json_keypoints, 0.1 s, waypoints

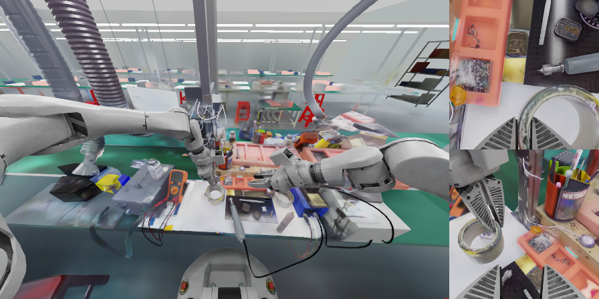R 403 -104 222, 47 53 -71, 75 -66 0, 43. L 467 69 105, 1 -26 -97, -100 -4 0, 14. Base. Camera 51 25 655, 80 -1 -60, 0 -100 1
{"right": {"points": [347.3, -168.2, 306.5, 379.5, -83.5, 221.7, 427.2, -125.1, 221.9]}, "left": {"points": [466.2, 100.1, 221.2, 450.5, 68.1, 105.4, 484.0, 69.6, 105.3]}, "base": [0.0, 0.0, 0.000]}

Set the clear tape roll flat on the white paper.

{"right": {"points": [346.3, -167.3, 306.5, 379.3, -82.6, 221.8, 427.2, -125.2, 222.1]}, "left": {"points": [463.4, 119.0, 218.1, 455.9, 86.6, 102.3, 475.9, 87.7, 102.4]}, "base": [-0.7, -0.1, -0.001]}
